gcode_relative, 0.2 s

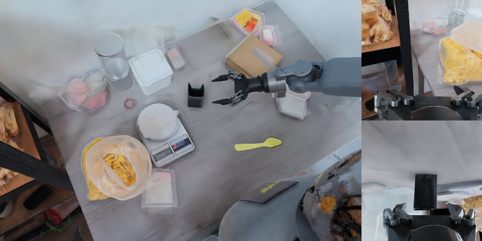R 472 -163 79, 47 80 -38, -86 51 0, 83. L 297 461 104, 75 -29 -60, -36 -93 0, 103. Camera 127 163 951, 32 -18 -93, -49 -87 0

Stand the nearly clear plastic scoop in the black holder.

T1 G91 G1 X0.1 Y-0.6 Z-0.3 A0.0 B0.0 C0.0 S83.7
